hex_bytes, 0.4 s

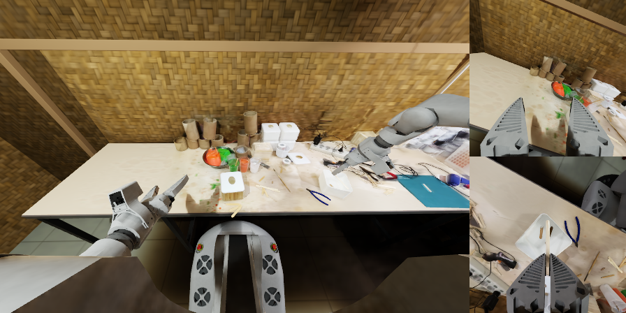R 539 520 469, -11 97 24, -90 0 -43, 9. L -243 416 317, -2 39 92, 94 -32 15, 119. Base. Camera 637, 0 66 75, 100 -1 0

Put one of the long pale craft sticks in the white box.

8F27EBAAE7F780A801ED7800800800800800800025800800800
